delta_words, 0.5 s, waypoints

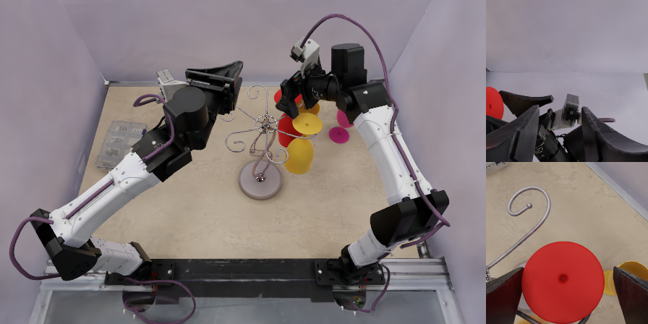R 123 627 563, -66 47 58, 65 -2 76, 88. L -17 491 501, 24 2 97, 2 -100 1, 40. Camera 968, 0 87 49, 100 0 0

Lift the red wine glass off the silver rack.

R left 3 up 2 near 1 tipleft 1 open 1 L tipaway 0
